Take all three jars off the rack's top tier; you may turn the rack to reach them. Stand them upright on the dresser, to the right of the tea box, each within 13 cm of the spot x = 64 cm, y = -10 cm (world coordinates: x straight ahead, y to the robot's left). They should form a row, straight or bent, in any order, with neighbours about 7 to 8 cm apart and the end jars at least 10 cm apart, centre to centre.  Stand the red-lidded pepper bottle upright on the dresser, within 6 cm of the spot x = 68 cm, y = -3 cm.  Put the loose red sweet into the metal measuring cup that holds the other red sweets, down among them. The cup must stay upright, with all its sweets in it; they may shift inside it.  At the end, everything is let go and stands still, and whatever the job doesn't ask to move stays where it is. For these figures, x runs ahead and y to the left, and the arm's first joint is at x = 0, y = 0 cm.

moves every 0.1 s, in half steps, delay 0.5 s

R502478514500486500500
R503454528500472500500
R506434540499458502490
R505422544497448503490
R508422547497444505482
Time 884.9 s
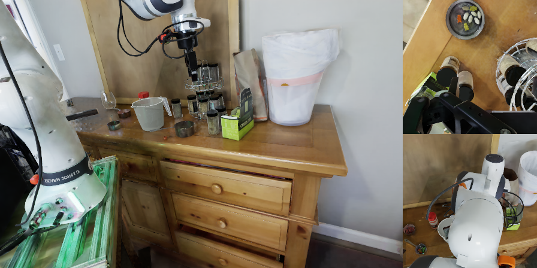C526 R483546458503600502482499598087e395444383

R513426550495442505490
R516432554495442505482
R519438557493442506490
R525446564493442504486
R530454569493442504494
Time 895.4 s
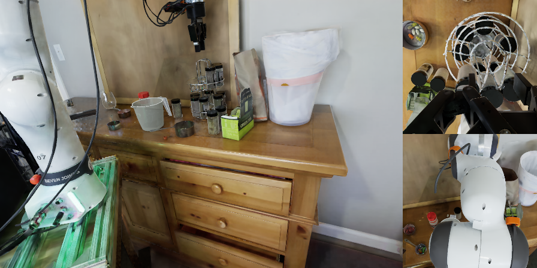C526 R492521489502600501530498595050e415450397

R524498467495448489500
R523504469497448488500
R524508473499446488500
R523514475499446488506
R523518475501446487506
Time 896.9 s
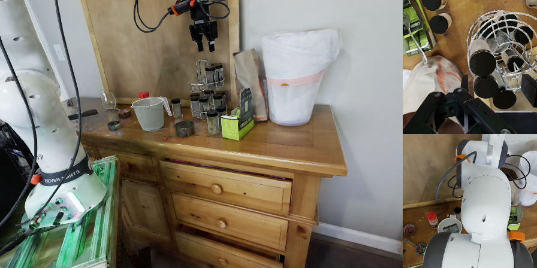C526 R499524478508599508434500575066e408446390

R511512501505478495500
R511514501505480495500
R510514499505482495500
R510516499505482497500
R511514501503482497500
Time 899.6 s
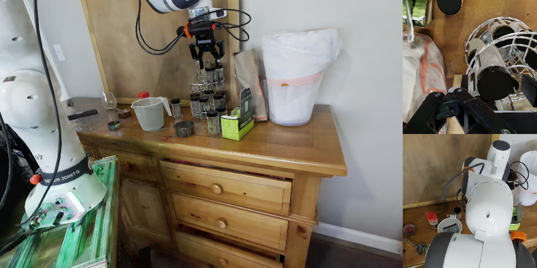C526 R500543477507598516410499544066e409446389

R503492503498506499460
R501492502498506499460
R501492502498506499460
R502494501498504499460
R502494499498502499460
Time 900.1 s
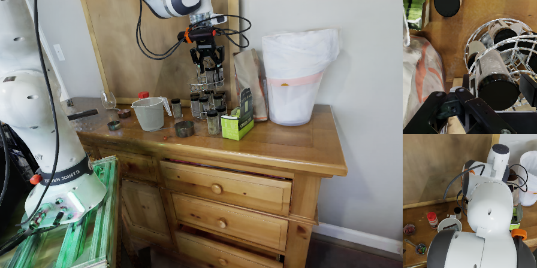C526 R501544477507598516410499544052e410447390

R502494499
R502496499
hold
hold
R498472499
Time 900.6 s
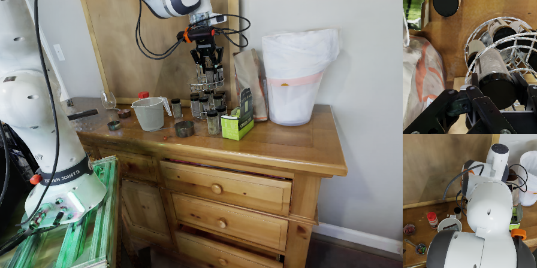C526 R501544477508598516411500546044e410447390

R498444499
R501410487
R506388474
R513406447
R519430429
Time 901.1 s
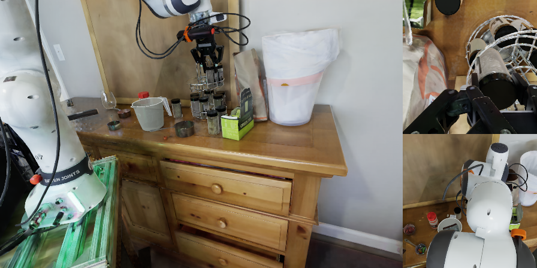C526 R501543478509598516411500546044e409446389

R522458420
R525476415503496503490
R525486415503494505490
R522490420505494505490
R525494421505492505490
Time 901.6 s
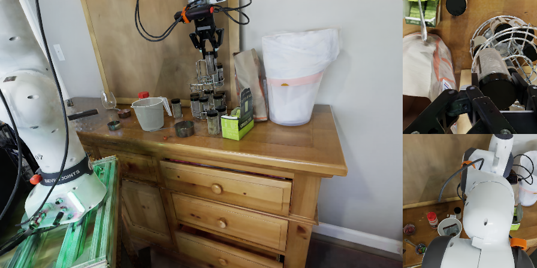C526 R503525472510598514412502548044e406445386

R529496422505492505490
R530498426505492505490
R538504430507494504490
R545508436507494504490
R549510442507492504490
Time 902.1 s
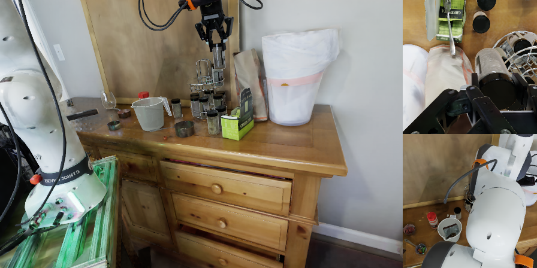C526 R510520455510599513413503549044e403444383

R559516449507492504490
R571522457507492504490
R575526464507492504490
R582530466507492504490
R586532465507492504490
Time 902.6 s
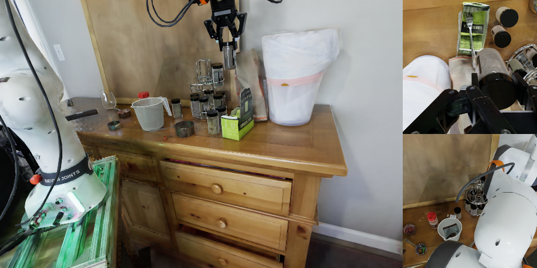C526 R518520440510599512413503549044e404444381

R586532467507492502490
R586536465509494502490
R584540464509494502490
R582542464509494502490
R582548464508492500490
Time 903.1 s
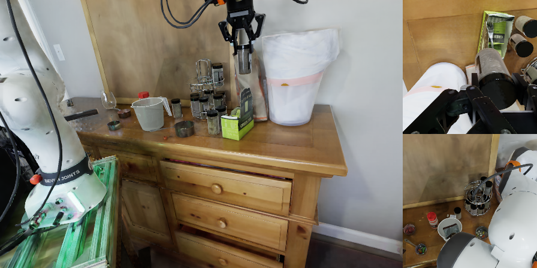C526 R530523429509599512412502548044e411446381

R580554467510492499490
R579558469510494499490
R579564469510494497490
R579568469510494497490
R577568471510494497490
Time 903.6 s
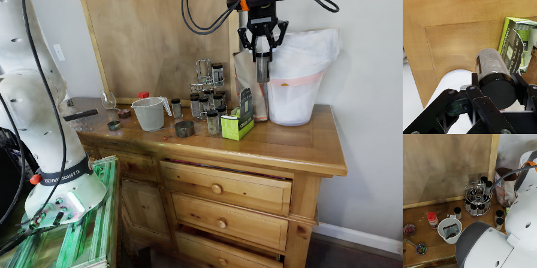C526 R542530419508599511412501548044e421449382

R578570473510494497490
R580572473509494496490
R578570473509494496490
R576574474509494496490
R576578474509494496490
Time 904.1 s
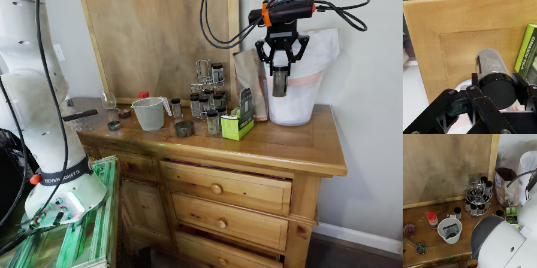C526 R552541410506599512412500547044e431454382

R574578476509496496490
R573582477509496496490
R571582479509496496490
R565580481509494496490
R555562490509496496490
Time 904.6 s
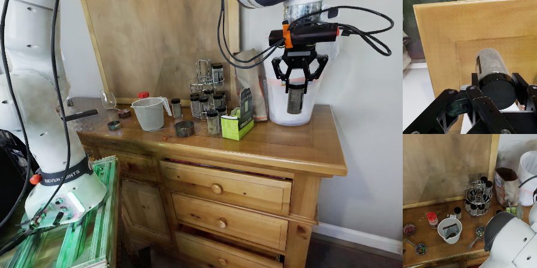C526 R562553403506599512412500547044e441461382

R545554497509496496490
R538548502509496496490
R532544504509496494490
R528542505509496494490
R524538504509496496490
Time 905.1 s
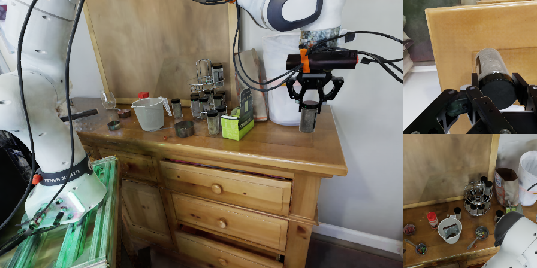C526 R570567397506599512411500547044e450468382

R522534505509496496490
R524530504509496496490
R524530504511496495490
R524530504511496493490
R521528503511496493490
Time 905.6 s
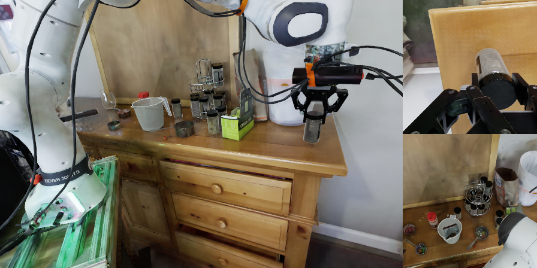C526 R572573397506599511411500546044e454473382

R520522505509496496490
R516516506509496496490
R517512508509496496490
R519510508509496496490
R517510508509496496490
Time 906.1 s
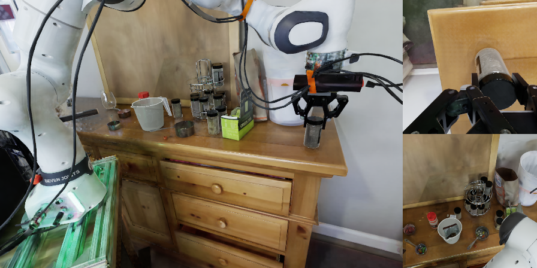C526 R573577396506599511411500546044e455474382

R516510504509498496490
R511508501505498497490
R506506500
hold
R499498504
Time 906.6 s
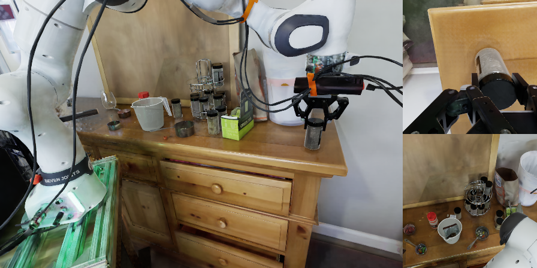C526 R574578397507599514411500545044e456475381

hold
hold
hold
hold
R498500499500502500520
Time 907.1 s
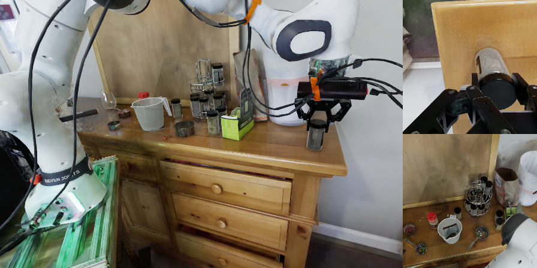C526 R576579397508598516410500544044e457476380

R498500499500502500520
R498500499500502500520
R498500499500500500513
hold
hold
hold
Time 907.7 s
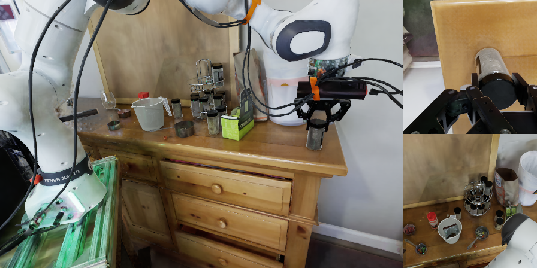C526 R576579397508598516410500545055e457476381

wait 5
R498470499
R498442499
R479410516
R457390534
R432388557
R412394575498502507500
R400406584498502507500
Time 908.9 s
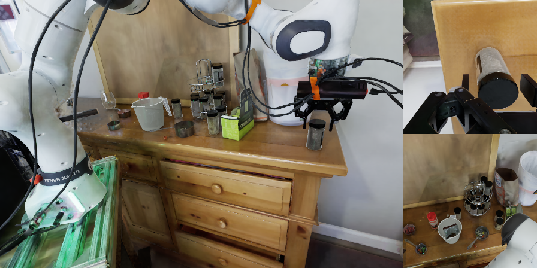C526 R576578397509598516411501545064e455474381

R396414583496504507500
R395422579493504506500
R394426577493504506500
R402436569493502506500
R412446560493502504500
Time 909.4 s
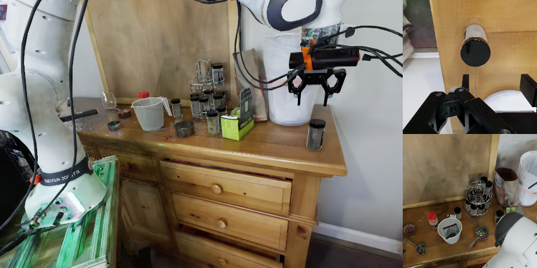C526 R570558408510598518410501544064e447466382

R424454549491504504500
R427458546493504504500
R428458548493504504500
R429458545494504502500
R427456546494504502500
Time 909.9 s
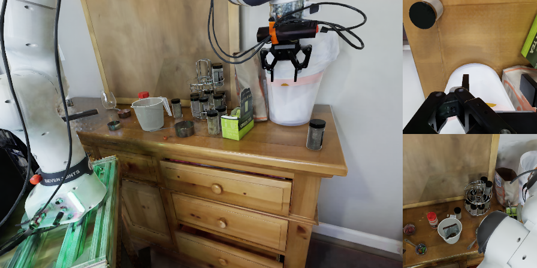C526 R555544425509598520410500543064e434456385

R427454546496504499500
R429454543
R429454545498504499500
R430454547498504499500
R432458547499504498500
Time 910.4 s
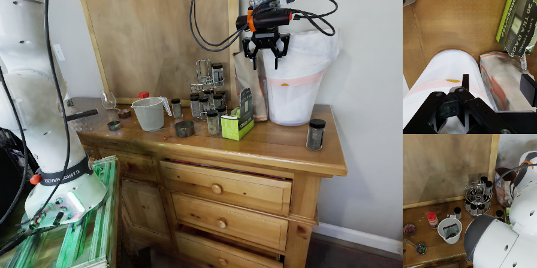C526 R544536437509597521410499544064e426452385

R433460553
R437462558
R439464559500504500500
R444466564
R447468566
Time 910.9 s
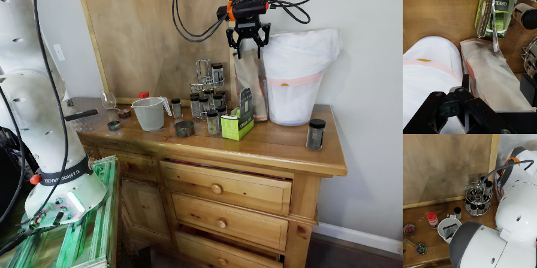C526 R532527449511597523410500544064e416448385

R451470567496504501500
R457476571494504502500
R462478576494504502500
R470478576492504502500
R480486580492504500500
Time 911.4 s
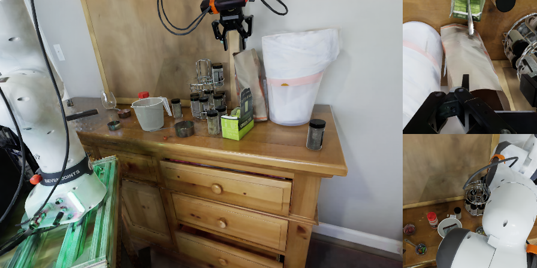C526 R523521461512596526410499544064e411446385

R487496586492504500500
R494504586492504502500
R498522587492504502500
R503532584492504502500
R508538577492504500500
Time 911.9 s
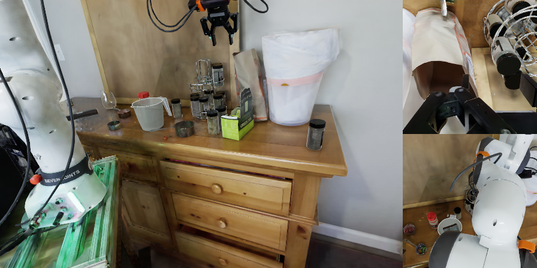C526 R513517478512596527410499543064e411447388

R513530559494504500500
R515532542495504497500
R518532528495504497500
R516532521497504497500
R515528519497504497500
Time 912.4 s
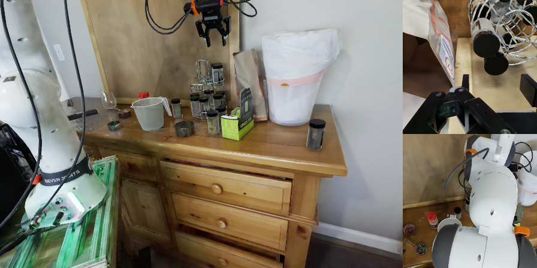C526 R509522493510596525410498543064e415449393

R512526515497504497500
R507524513495504497500
R507522511495504495500
R505522511495504495500
R505522511497504495500
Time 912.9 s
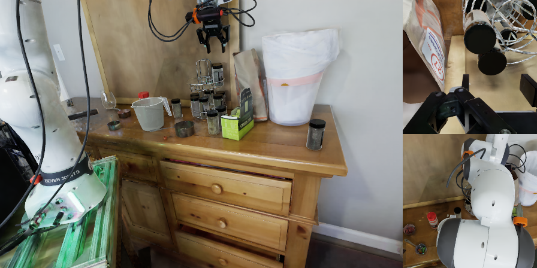C526 R510528496509596525410498543064e419451396

R504518509497504495500
R506514507495504495500
R507508504495504497500
R507504504495504497500
R507502504497504497500
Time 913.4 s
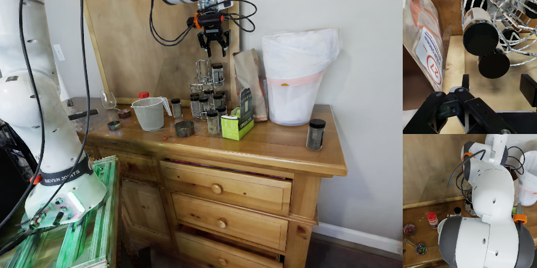C526 R510531498509596525410498543064e420452397

R507502504497504497500
R506502507
R506502507
R505500505
R505498505
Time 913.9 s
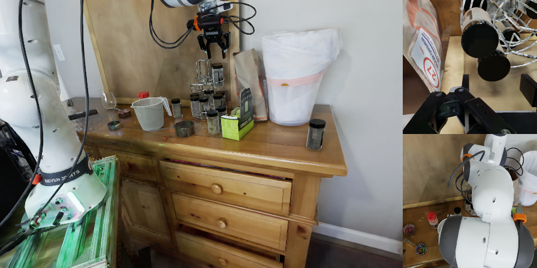C526 R510533498510596524410498544064e420452397

R505496503
R502498501
hold
hold
hold
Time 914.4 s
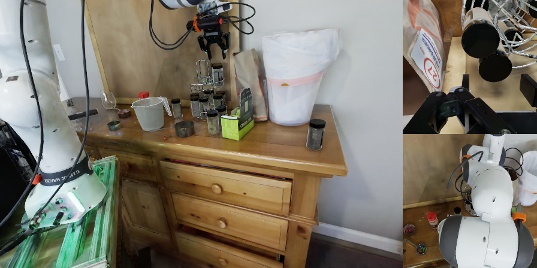C526 R510533498511597523411500545064e421452398

R497508503
R493516506
R493528506
R495536505
R496554501
R495568497
R495554495
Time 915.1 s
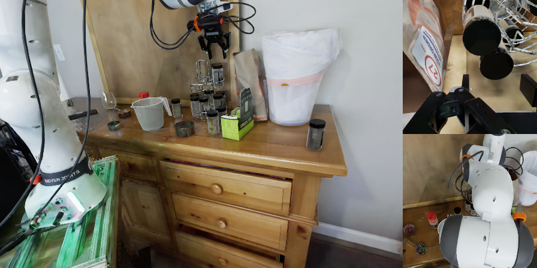C526 R510534499511597523411499545064e422453399

R494534493
R494510493
R494494491
R494492491499500498460
R492492492499500498460
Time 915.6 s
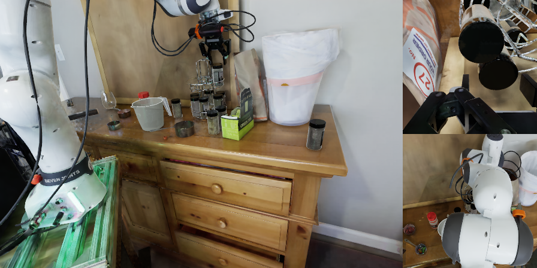C526 R511542500511597523411499545064e423454400

R492492492499500498460
R492492492499500498460
R494492491499500498460
R494492491499502498460
R494492491499502498460
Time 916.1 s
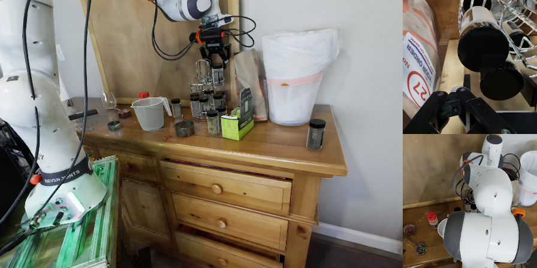C526 R511544501511597523411499545051e424455400

R494494491
R494496491
R494500493
R497502495
R499472498
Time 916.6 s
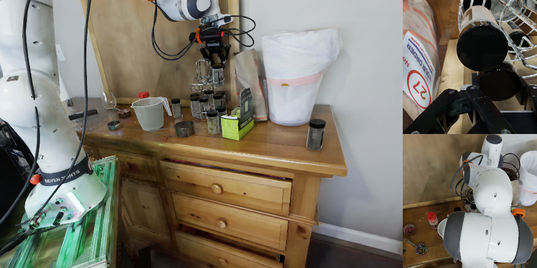C526 R511544501511597523411500545043e424454400

R502442499
R501398498
R501366498
R508344492
R515338486
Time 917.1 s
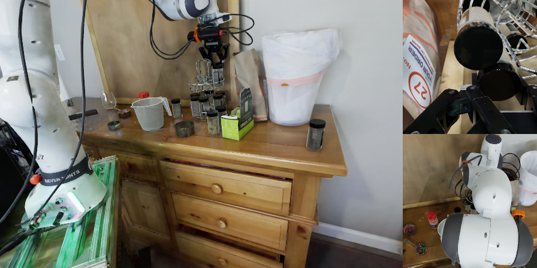C526 R510542500512597523411500545043e422453399

R526348464500502506490
R538362447500502508490
R540400432500504508490
R538432424502502508490
R530458426502500508490
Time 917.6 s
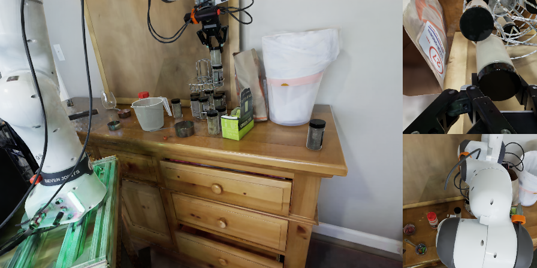C526 R510520498515596523411503546043e418451396

R521478422503498510490
R516488419504498509490
R511496415504498509490
R507506409504500507490
R503512408504500507490
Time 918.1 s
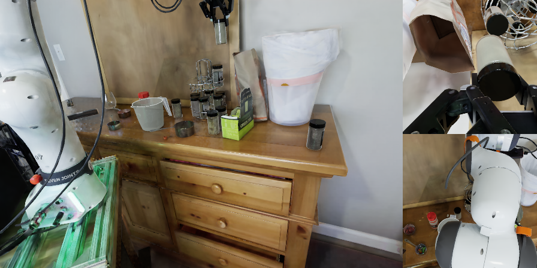C526 R517500484517596521415504552043e416449392

R501516411503500505490
R506520414505500505490
R509524417505500503490
R514526420507500502490
R521534424507500502490
